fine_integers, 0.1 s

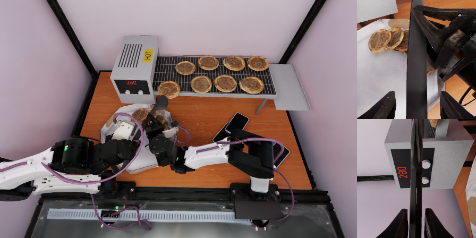R 237 133 226, 92 38 -3, -4 3 -100, 14. L 128 181 247, 68 -28 -68, -37 -93 1, 41. Camera -147 1 851, 52 2 -85, 2 -100 -2
23664,13300,22555,-13686,9597,-8729,1428,12834,18066,24666,26946,-5180,11740,4130

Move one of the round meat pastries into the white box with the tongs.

23664,13300,22555,-13678,9604,-8720,0,12929,18171,24394,26919,-5248,11794,4056
